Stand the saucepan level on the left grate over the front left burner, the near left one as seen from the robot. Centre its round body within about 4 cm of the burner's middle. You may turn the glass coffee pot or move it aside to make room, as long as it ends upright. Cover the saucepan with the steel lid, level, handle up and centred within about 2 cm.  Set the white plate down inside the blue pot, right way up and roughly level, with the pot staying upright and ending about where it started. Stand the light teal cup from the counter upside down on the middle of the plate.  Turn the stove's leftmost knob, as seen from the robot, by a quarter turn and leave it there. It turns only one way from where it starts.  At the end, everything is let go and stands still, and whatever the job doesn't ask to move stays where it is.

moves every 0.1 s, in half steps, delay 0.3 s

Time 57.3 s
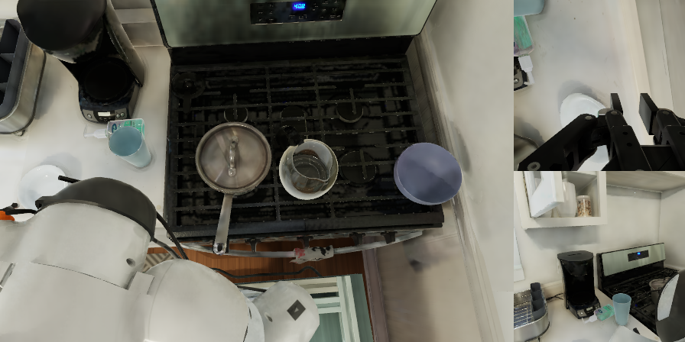C571 R364710287510578562484563424024e454587255

R444560548496490495500
R465540524498492496500
R476518505498494496500
R481498493499494497500
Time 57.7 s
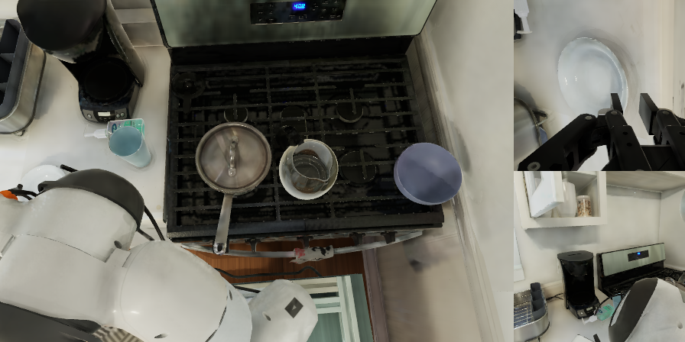C571 R351716297505578562492563422024e447595261

R483486490499494497500
R486484492
R490486494
R494490494
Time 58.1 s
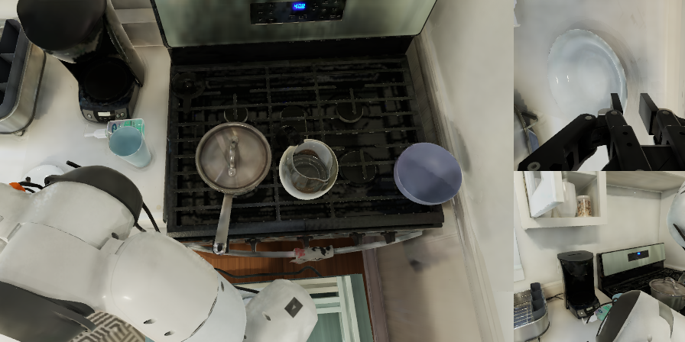C571 R349720299505579562492562422024e444599263

R500492496
R504496498
R507498500
R507498500
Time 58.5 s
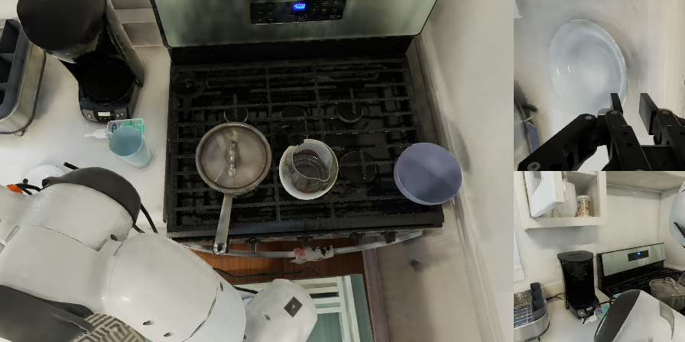C571 R347719298504578562495562422024e444599263

R507496500
R505496499
R503496499
R503496499
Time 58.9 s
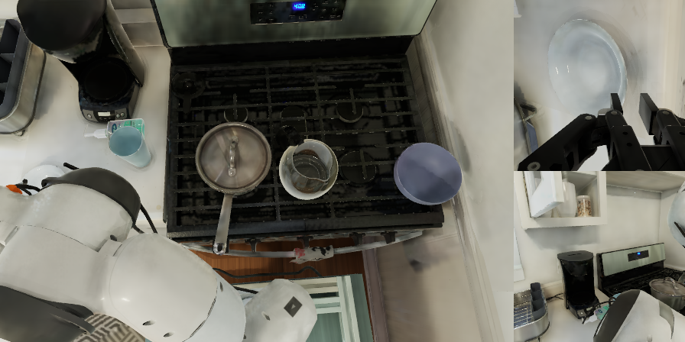C571 R347719298504579562495562421024e444599263

R503498499
R504498500
hold
hold
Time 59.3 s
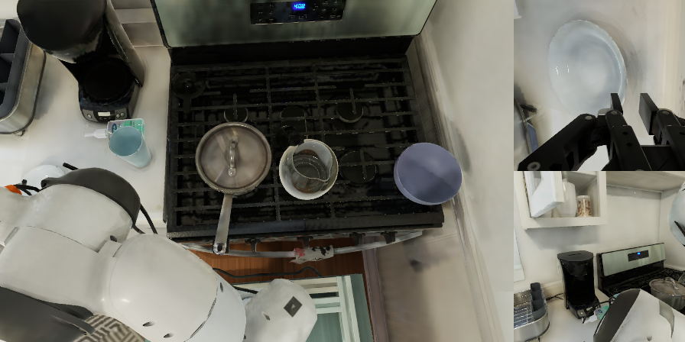C571 R347719298504579561495562421024e444599262

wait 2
R507514511
R514528524
R515546537500500500495
R510560546499498502495
R498560538
R491558532499496506500
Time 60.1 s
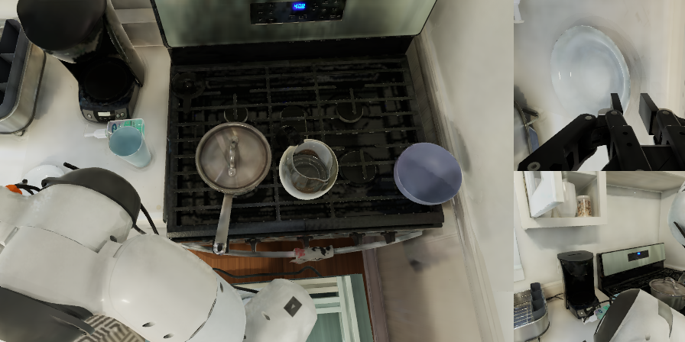C571 R350720300506578562495562422023e444599263

R484544519499496506500
R479532508498498508500
R475522504498498508500
R473518503498498508500
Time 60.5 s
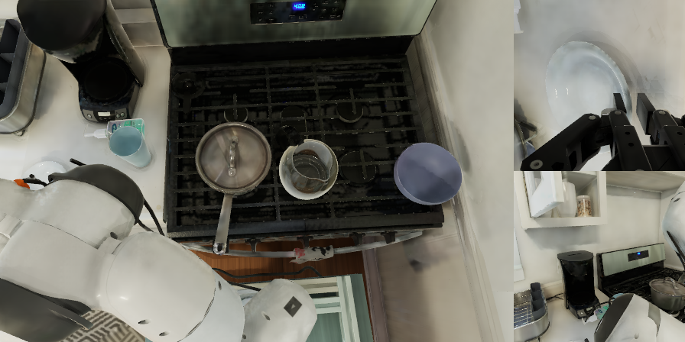C571 R353726306508578563496563422019e443601264

R473518503498498508500
R476518502498498508500
R480518502498498508500
R487516502499500506500
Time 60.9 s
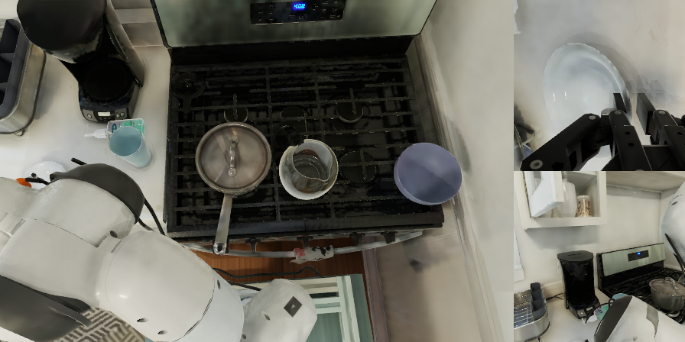C571 R353727306507578562496563422019e443602265

R492510502
R497502501
hold
R502496497
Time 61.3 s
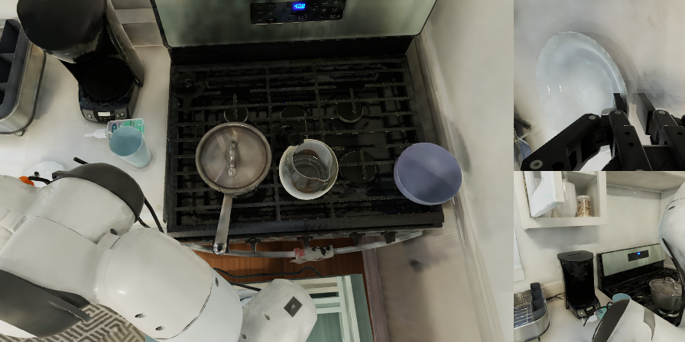C571 R350729307505578562495562422019e442604266

R502496497
R503498499
R504498500
R504498500
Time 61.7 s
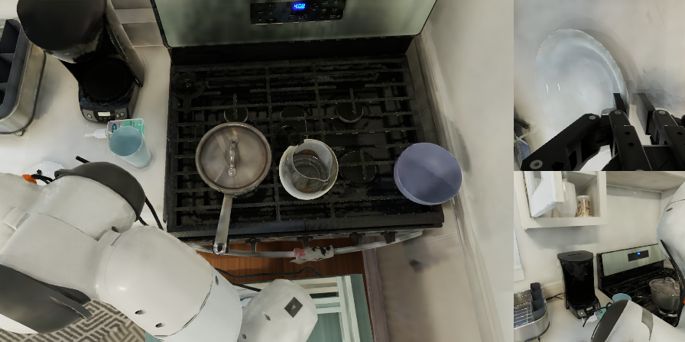C571 R350729306504579562494562422019e442604267

R504498500
R504498500
R504498500
R504498500
R504498500
R504498500
R504498500
R504498500
R504498500
R504496509
R503496518
R503496518
R501496514
R498496508
R495496504
R495496501
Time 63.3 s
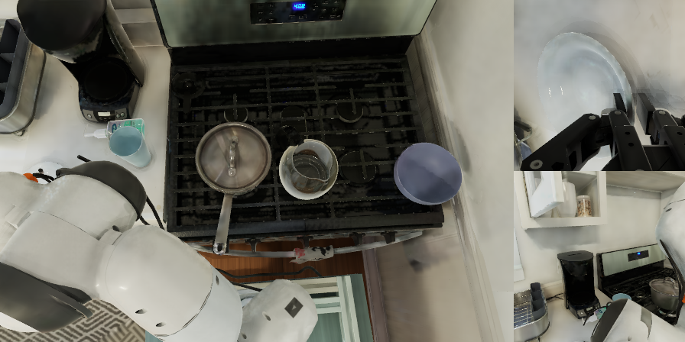C571 R351729308505578562494562422019e442604267

R495496501
R495498501
hold
hold
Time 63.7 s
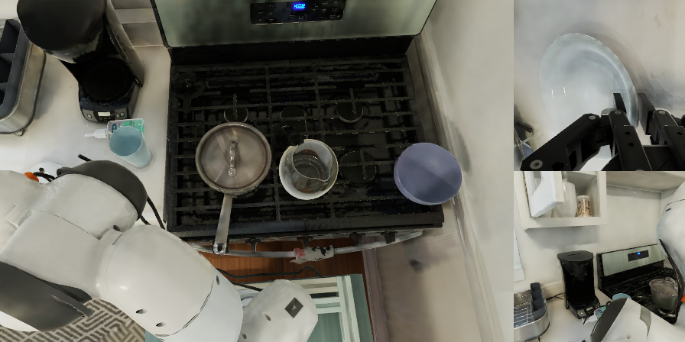C571 R351729308505578562494562422019e442604267

hold
hold
hold
R498500499500500500481
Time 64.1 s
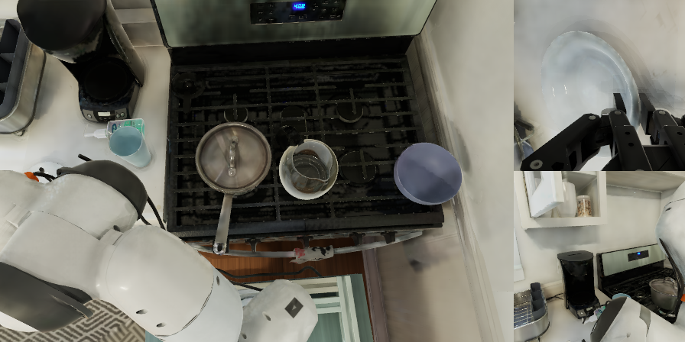C571 R350729309504578562495562422019e443604267

R498500499500500500481
R498500499500500500485
R498500499500500500494
R498500499500500500494
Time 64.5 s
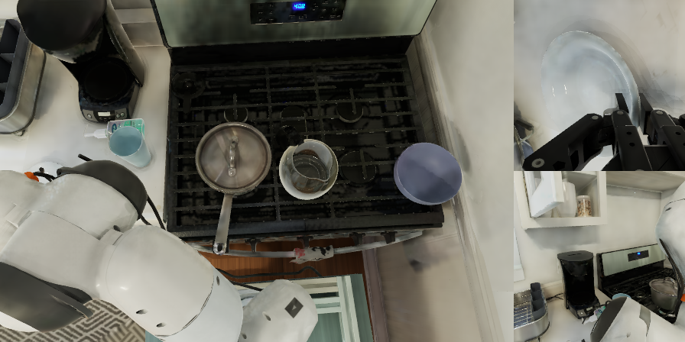C571 R350729309504578562495562422011e443604267

R500500500500500500494
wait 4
R500482500
R500462500
R516444496500504500494
R536430491
R576406482501510498494
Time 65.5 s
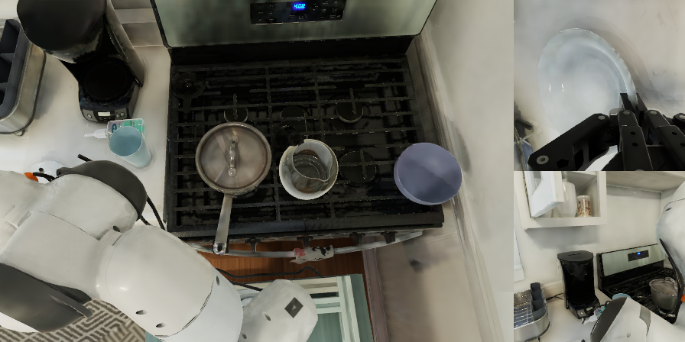C571 R350728309504578562495562422006e443603266

R613388474502514497494
R648372474502520497494
R670362475503522495494
R686364480503524495494
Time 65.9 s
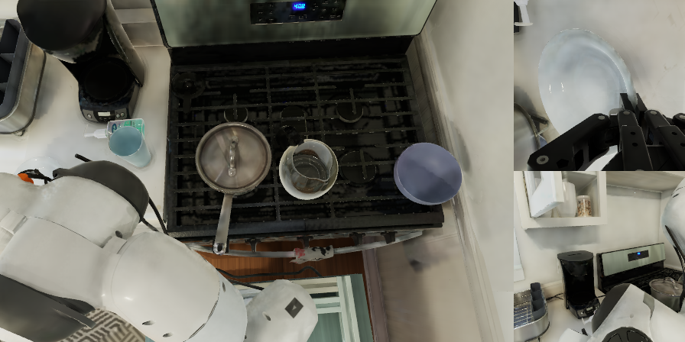C571 R352719309504578562492562422006e447597264

R692368481503524495494
R699380485503524495494
R698390487502524497494
R702400492501524498494
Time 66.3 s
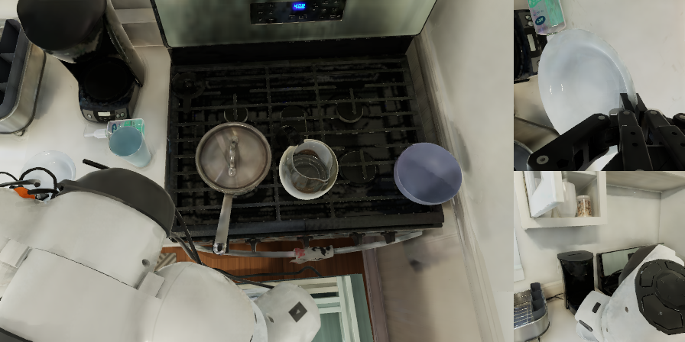C571 R370701306511579561484562423006e461582254

R702408496500524500494
R704418505500524500494
R707426508499524502494
R706436513499522502494
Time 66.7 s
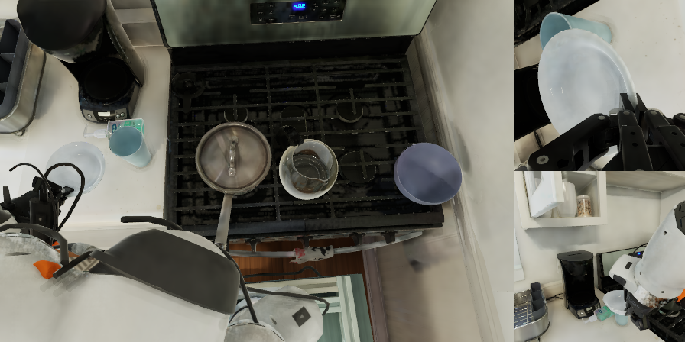C571 R398684306521579557474561425006e481571232

R703446514498520503494
R701456514498518503494
R699462513497518505494
R698470515495516504494
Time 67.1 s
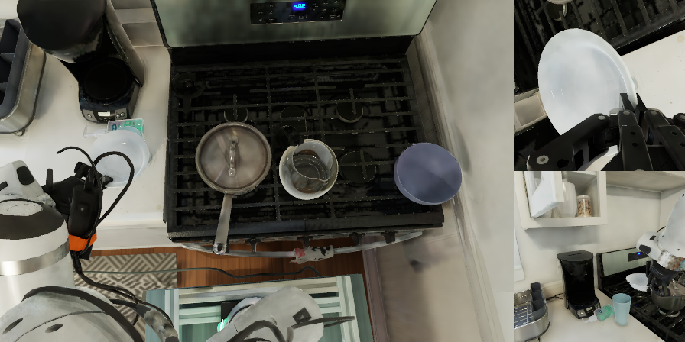C571 R426673309527580553464560428006e497570213

R697474517495516504494
R697478517495514504494
R696482514496512502494
R696484514496510502494
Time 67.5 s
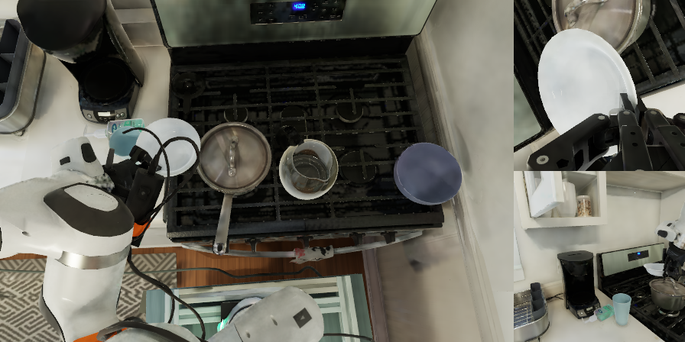C571 R454667313530582548456557430006e511575198

R696484514498508499494
R697486512498506499494
R696488511e505552429
R695490508498502499494e499548439
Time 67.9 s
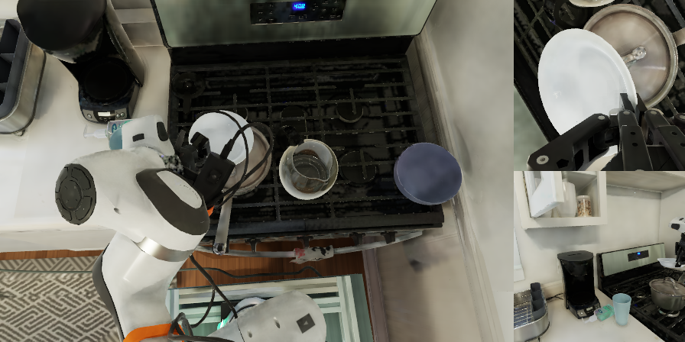C571 R481665317530586542450552431006e518583186

R692492505
R690494501498498499494
R692494497
R694494494500494496494
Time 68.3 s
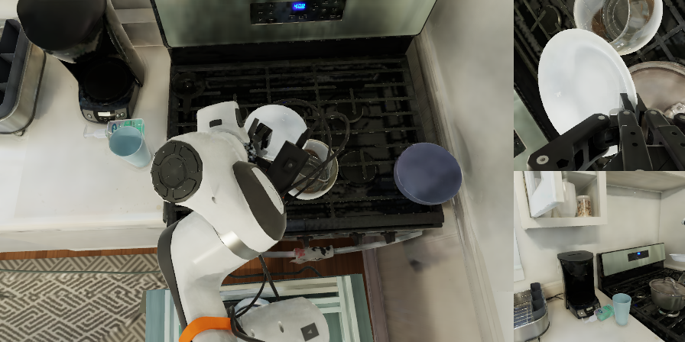C571 R510663319529587540448549430006e520589178

R696494491500494496494
R696498486499492495494
R697502484499492495494
R698512483498492492494
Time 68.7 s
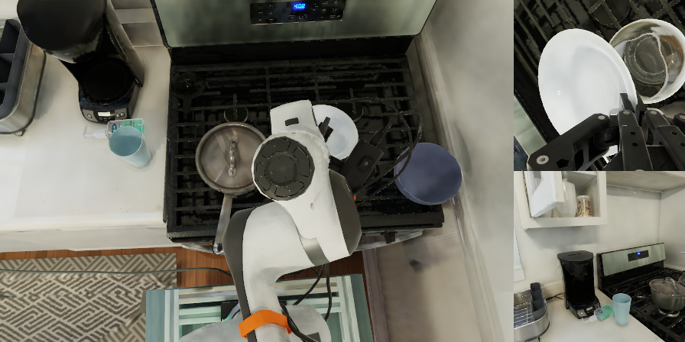C571 R533664318526588541448548429006e520593173

R700522481498492492494
R698538480497492489494
R696548479497494489494
R686566484497494489494
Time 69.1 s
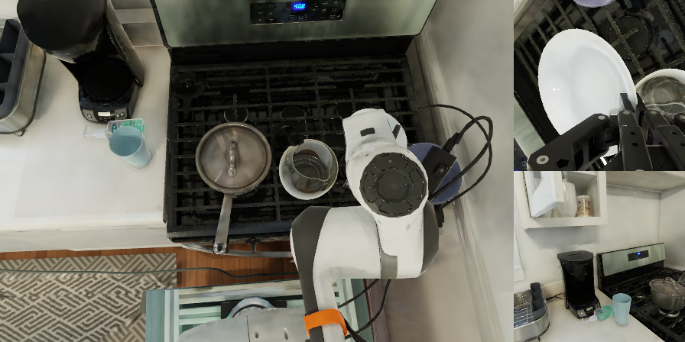C571 R560665316523587543451548427006e521595172

R677580491496494491494
R657600498494496490494
R641614502495496488494e580470608
R603602503494498487494
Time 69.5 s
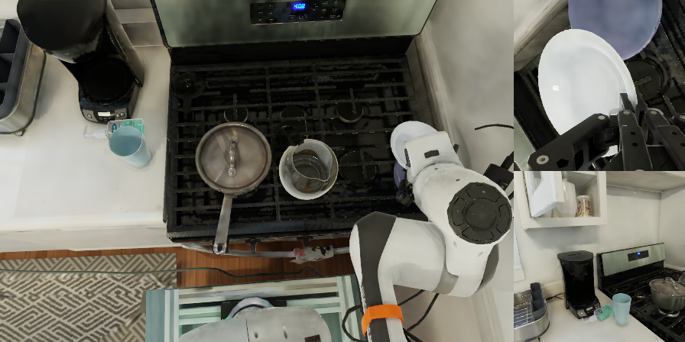C571 R586674311521586546454550426006e528594176

R572582503494500487494
R550540502494500487494
R537508501495502488494
R531488499497504489494
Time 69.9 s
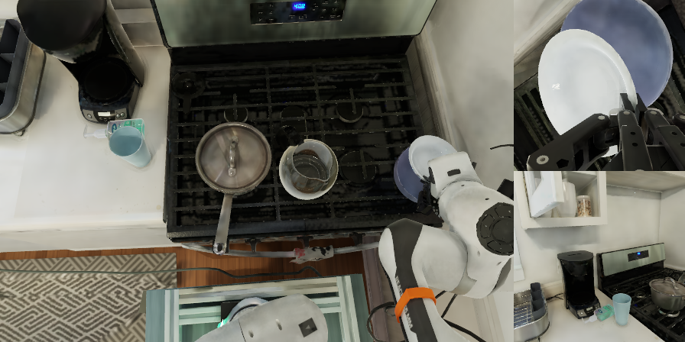C571 R602695311520587546456550425006e540594187

R529482498497504489494
R527482497498504492494
R524482498498504492494
R520484498500504493494
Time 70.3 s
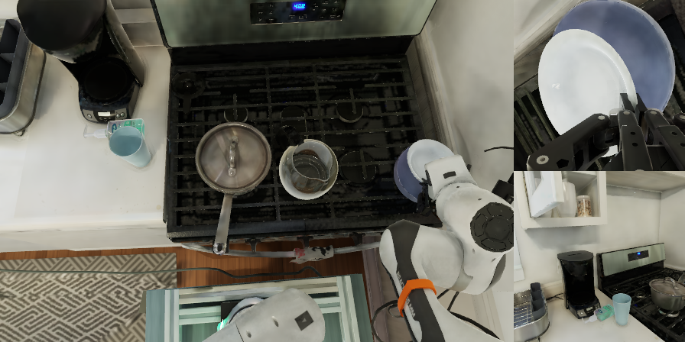C571 R604698311520587545458550424006e543593192

R512488500499504495494
R504494500
hold
hold
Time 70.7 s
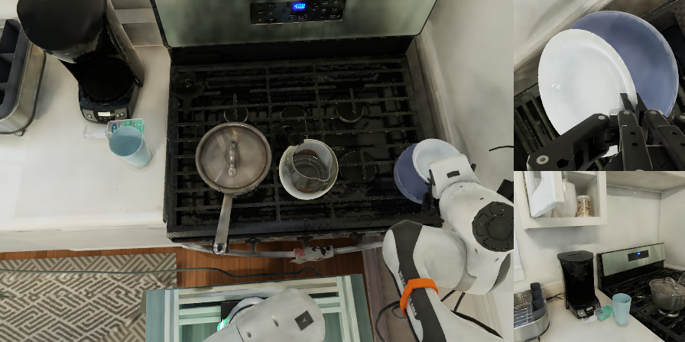C571 R607697311524586545458551425006e542591193

hold
hold
hold
hold
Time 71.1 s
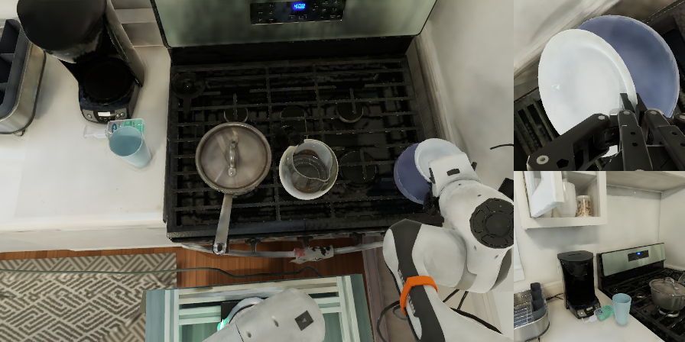C571 R607696311525586544458550424006e542590195

R497518501494500506494
R498534499488500509494
R500556500481500512494
R502570501477500515494
R503568502483500513494
R503560502488500512494
R502552501493502508494
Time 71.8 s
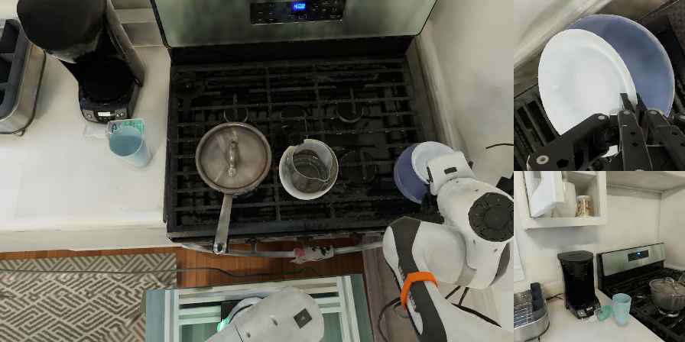C571 R607702311523590538457544421006e544590197

R501548498496502507494
R501534498
R502522501
R503512502
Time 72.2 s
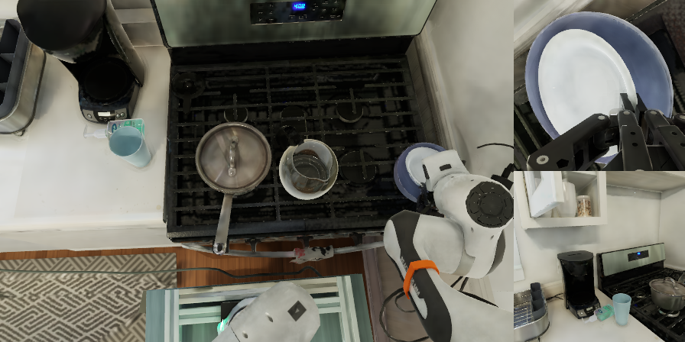C571 R607708311520592534456539419006e548592201

R502508504
R502508504
R501508503
R501508503
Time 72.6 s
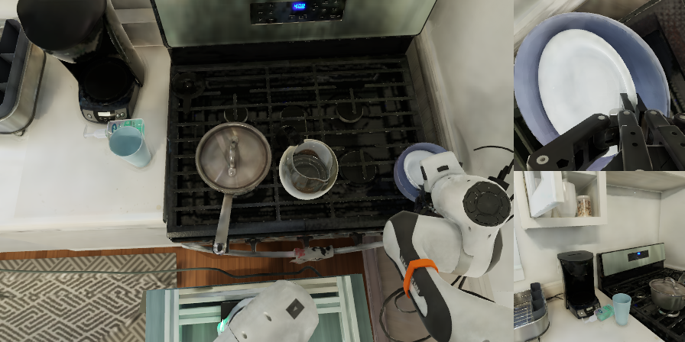C571 R607711310520593533455538419006e549592202

R499506502
R499504502
hold
hold
hold
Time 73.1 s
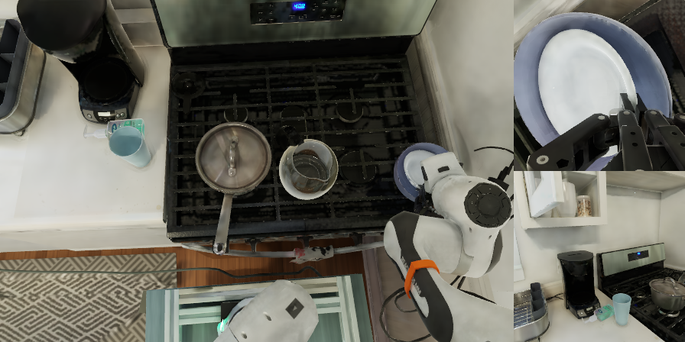C571 R607712311519592534455538420006e550594202

hold
hold
hold
hold
hold
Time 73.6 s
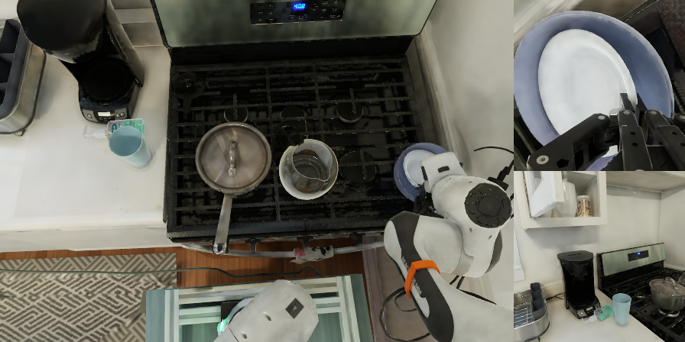C571 R607712311518592534455538420006e551594201

R501498498498498499514
R501498498498498499512
R500498500498498499511
hold
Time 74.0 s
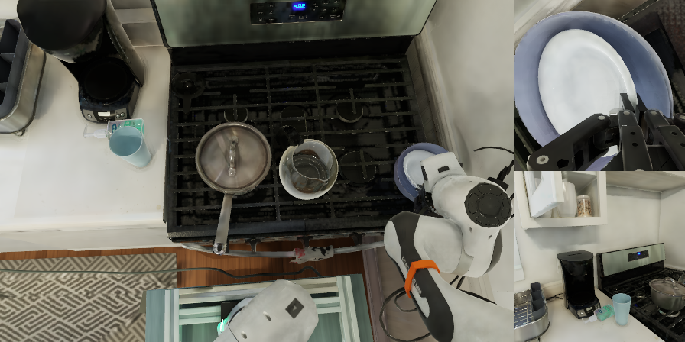C571 R607712311518592533455538419007e551594201

hold
hold
hold
hold
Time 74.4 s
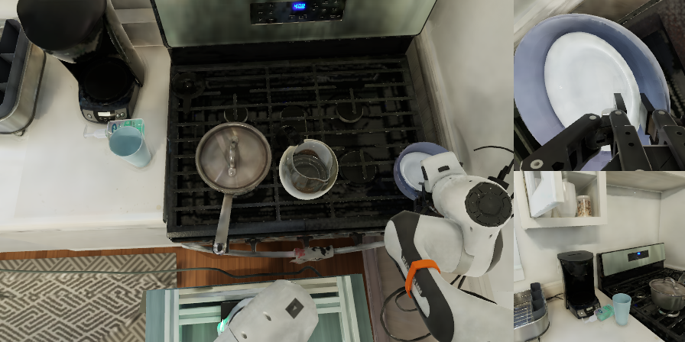C571 R607712311518593533455538419018e551594201

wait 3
R496480491
R493462484
R486434473
R480416460
R454422468496496502500
R431436480491490504500
R384448499483480501510
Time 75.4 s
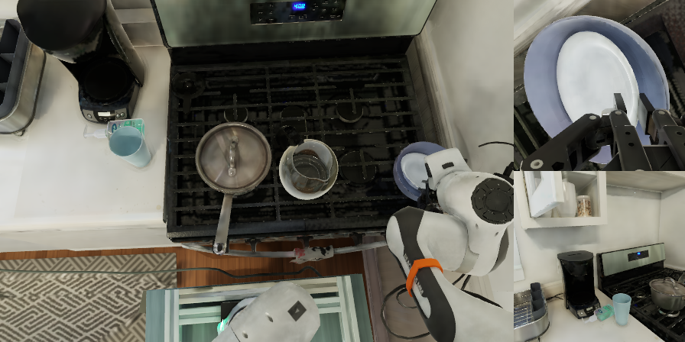C571 R607704310519593533456538419018e547592198

R351450512478474498510
R330448516475468495526
R324448510474468489519
R325452506476466486536
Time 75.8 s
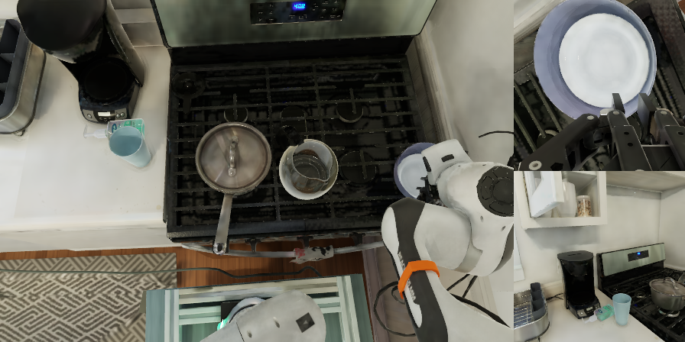C571 R598694310517594529461534414025e539588194

R327452502480466483527
R324454503483466481537
R324454503486466480529
R324458503491464476522
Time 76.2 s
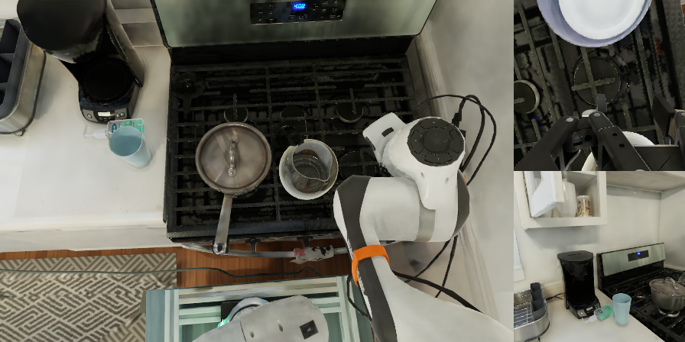C571 R569685315521596517485521403057e531584193

R321464503492464474513
R320472502495462469500e489494503
R318478501494460466500e489486519
R319486495499458462500
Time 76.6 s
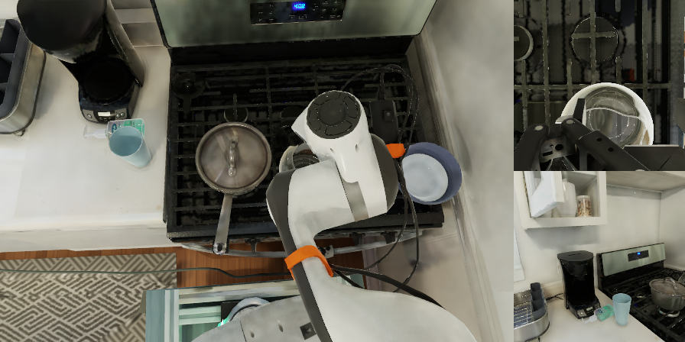C571 R546678317530594514505514401086e527582193

R323494493500458461500
R326504488506458459500
R327510486508458458500
R327518481513456459500
